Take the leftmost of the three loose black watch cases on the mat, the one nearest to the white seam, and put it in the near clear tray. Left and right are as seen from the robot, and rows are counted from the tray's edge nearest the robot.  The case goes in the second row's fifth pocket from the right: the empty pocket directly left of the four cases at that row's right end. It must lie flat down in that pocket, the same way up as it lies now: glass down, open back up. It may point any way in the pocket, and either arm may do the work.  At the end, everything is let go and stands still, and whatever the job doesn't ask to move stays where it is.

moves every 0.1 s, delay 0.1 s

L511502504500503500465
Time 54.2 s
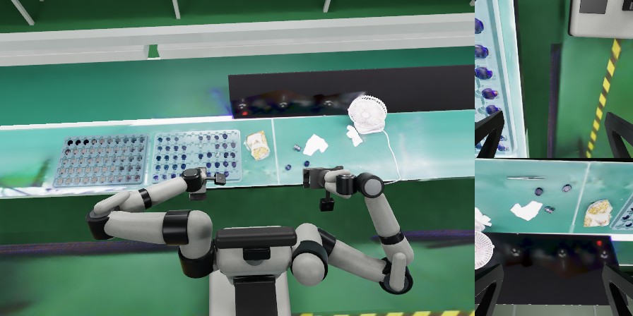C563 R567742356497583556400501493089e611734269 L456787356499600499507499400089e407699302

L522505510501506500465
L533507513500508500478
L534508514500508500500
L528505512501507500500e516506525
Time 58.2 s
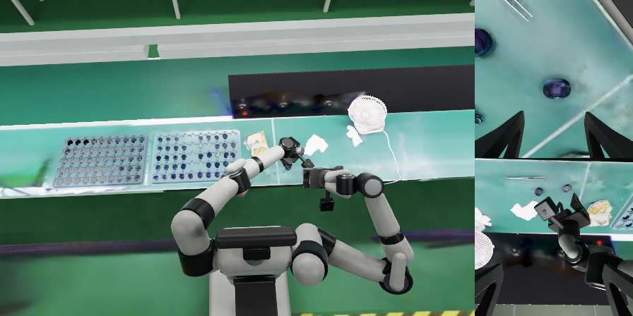C563 R567742356497583556400501493089e611734269 L555811400500600501429500430053e495725340

L502507497
L499508498
L499507499
L503505498
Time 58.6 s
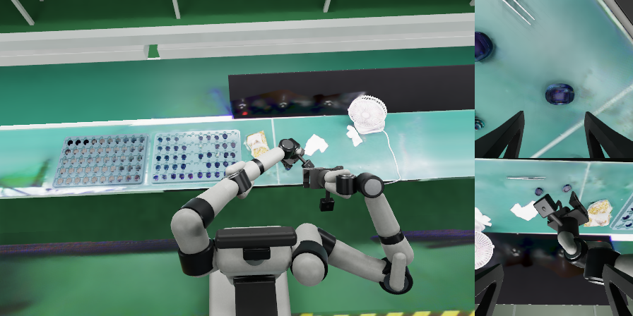C563 R567742356497583556400501493089e611734269 L555813400500600500429500430053e495727340

L503502498e497507500
L502502498e495507500
hold
L496504500
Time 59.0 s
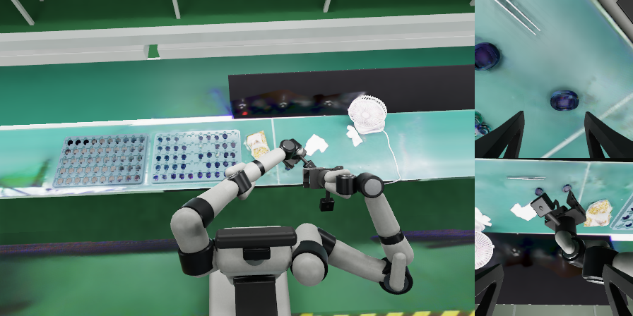C563 R567742356497583556400501493089e611734269 L558813399501600501428502431053e495728340

L496503500
L497502500
L497502500
hold
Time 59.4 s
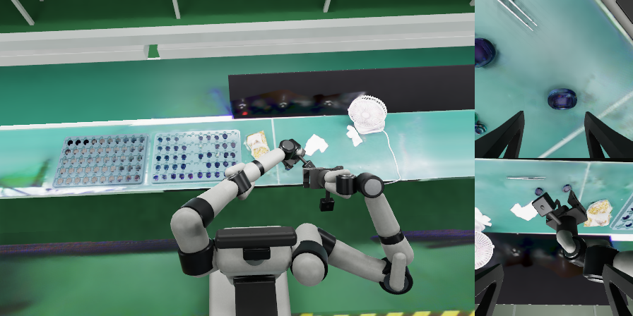C563 R567742356497583556400501493089e611734269 L557813399501600501428501430053e495729340

hold
L499502499
L499504499
L498506498
L499505498e493509500
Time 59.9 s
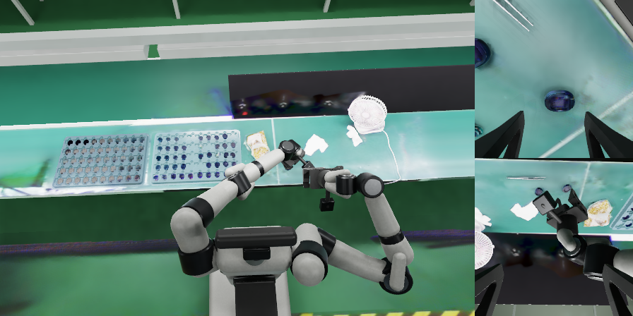C563 R567742356497583556400501493089e611734269 L556815399500600500429500430053e494730339

L499504499e492511500
L498505499
L497505499500499499500
L498504500
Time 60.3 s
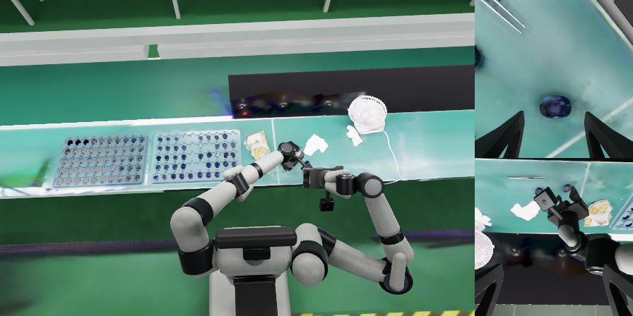C563 R567742356497583556400501493089e611734269 L555817398500600500429500430053e493732339

L500505499
L501505500
L501505501
L505502500
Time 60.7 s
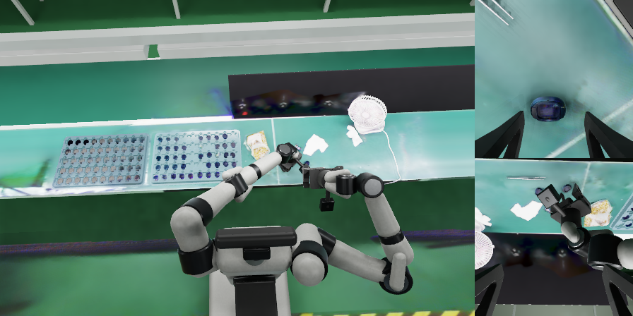C563 R567742356497583556400501493089e611734269 L553820398499600500430499429053e493733339

L506501499
L505502500e501506498
L504503500e501507498
L504504499
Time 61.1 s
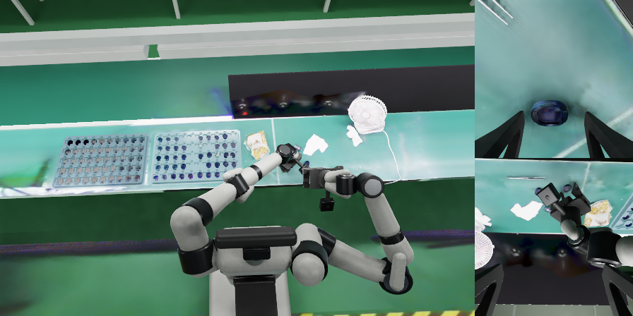C563 R567742356497583556400501493089e611734269 L553821398500600501430500429053e494734339

L504502499
L503500498
L503500498500500499470
L502501499500500499470
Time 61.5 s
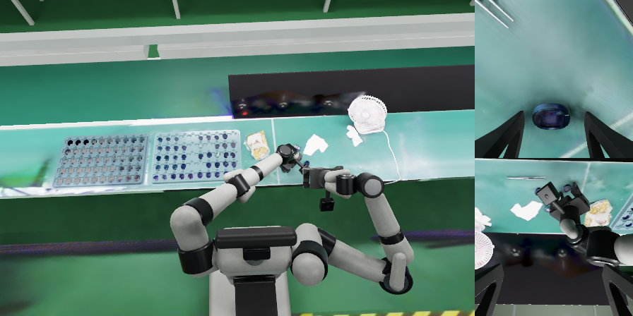C563 R567742356497583556400501493089e611734269 L555821398500600500429500430040e494734338

L501500501500500500483
L501500500500500500493
L501500499500500500493e498504499
L502500500500500499493
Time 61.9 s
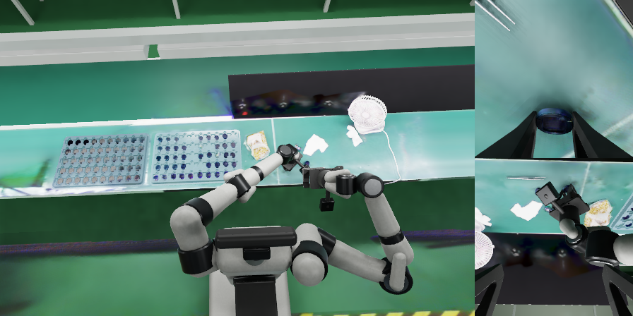C563 R567742356497583556400501493089e611734269 L555821398501600501429501430030e494735338

hold
hold
L500500500
hold
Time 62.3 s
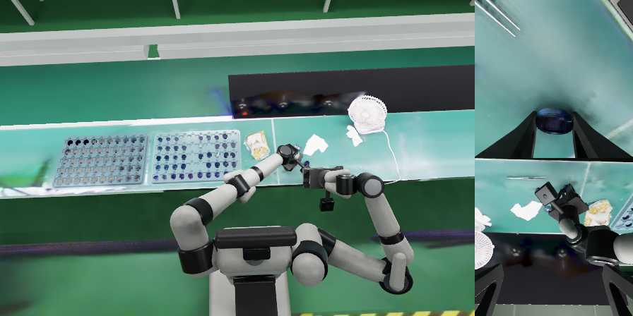C563 R567742356497583556400501493089e611734269 L555821398501600501429501429030e494735338

hold
hold
L501490500
L500481499
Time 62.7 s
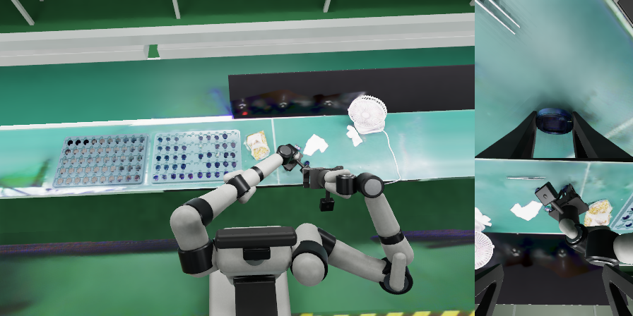C563 R567742356497583556400501493089e611734269 L555821397501600500429501429030e492736338

L490472502500498500490
L480468505501497500490
L466477506500493501490
L460486506500491501490
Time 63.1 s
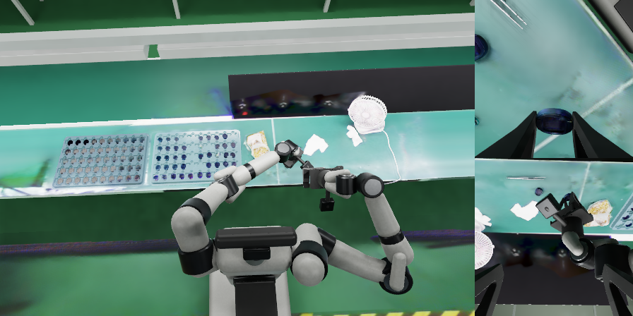C563 R567742356497583556400501493089e611734269 L551809398503600501432503426030e481737340

L461492504500491502490
L461495502499491502490
L463495502499491501490e468490504
L462497502500491500490e468486503
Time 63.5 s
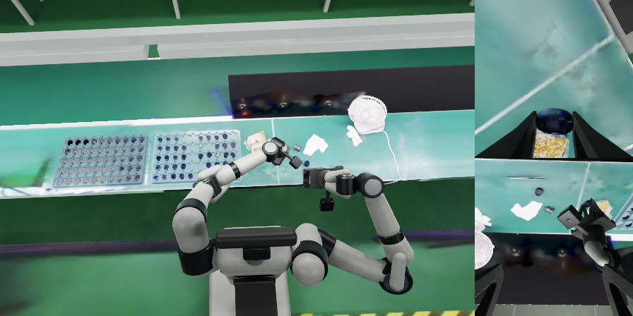C563 R567742356497583556400501493089e611734269 L536806397502600499443500418030e467738340

L461497506501491500490
L461498506501491501490
L463500503500491501490
L463500503500491500490
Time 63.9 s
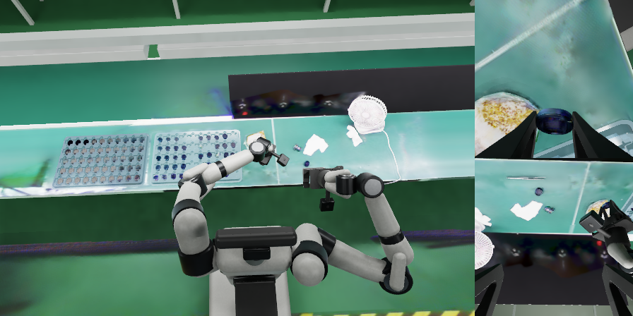C563 R567742356497583556400501493089e611734269 L521806399501600500454500411030e455735340

L463500503500491500490
L462500504500490500490e475488496
L463500503500490500490e476487496
L462497504501491500490
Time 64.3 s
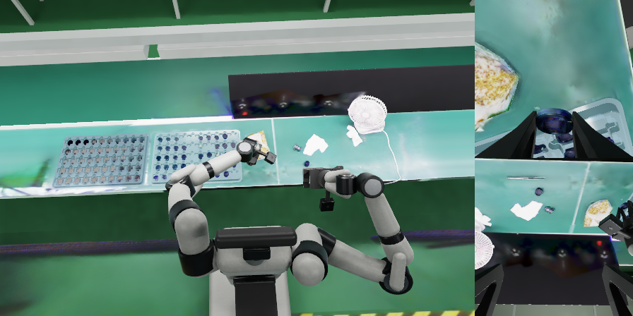C563 R567742356497583556400501493089e611734269 L506807399501600499466500406030e445733337

L464498503501491500490
L463499504500491500490
L462500503500491500490
L463501502500490500490
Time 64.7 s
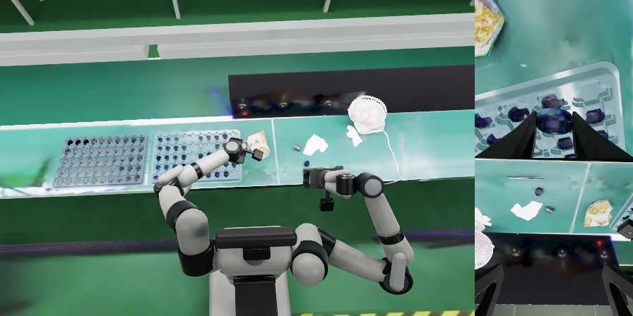C563 R567742356497583556400501493089e611734269 L490806401500600501479501402030e436730333

L463502501500490500490
L464501501500490499490
L466500502500491499490
L465501502500491500490
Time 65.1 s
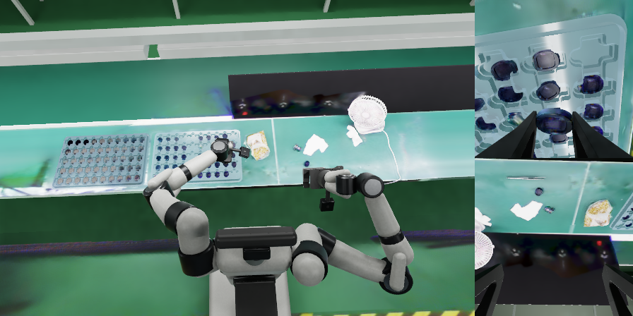C563 R567742356497583556400501493089e611734269 L477806401501600501490501400030e430729330

L465501501500491500490
L472501501499493500490
L472502501499495500490
L471502501500496499490
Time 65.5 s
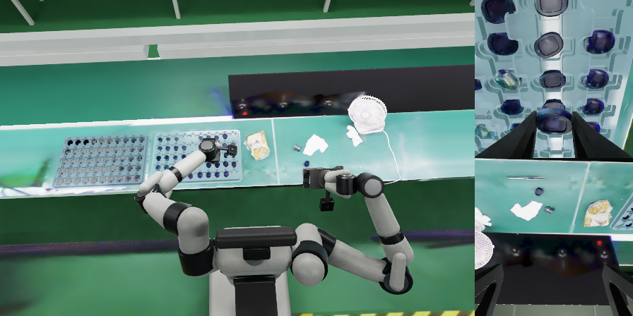C563 R567742356497583556400501493089e611734269 L465806401500600501500501400030e425728327

L477502500500497499490
L479503500
L484503501
L483502501
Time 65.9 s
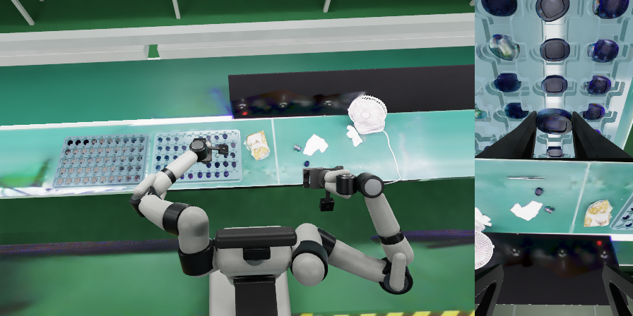C563 R567742356497583556400501493089e611734269 L457807402501600501502501400030e422728324

L483505500
L489507500
L493507500
L494505500
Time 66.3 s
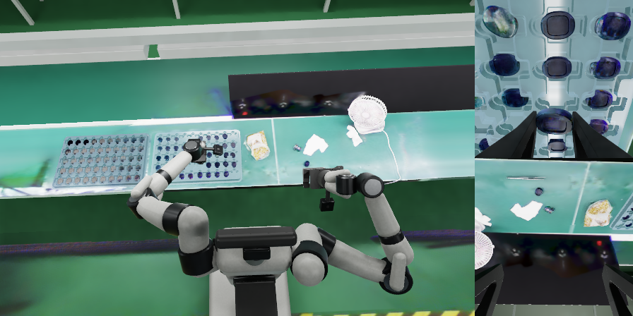C563 R567742356497583556400501493089e611734269 L451810402501600501503501400030e420728323

L497505500
L499505500
L501505500
L502505501
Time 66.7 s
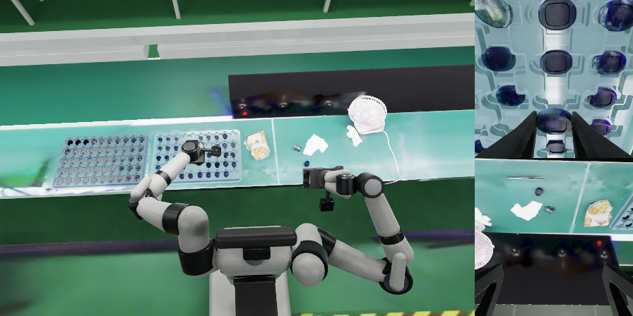C563 R567742356497583556400501493089e611734269 L449812401501600500503500400030e420729322

L503504501
L504504501
L503502501
L503501502
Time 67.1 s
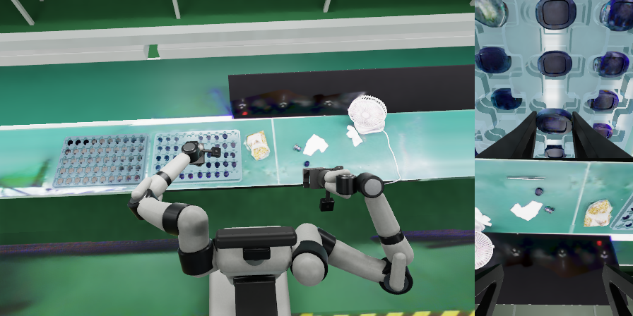C563 R567742356497583556400501493089e611734269 L449814401501600500503500400030e421729322

L503499502
L503499502
L503499502
L503499502
L503499501
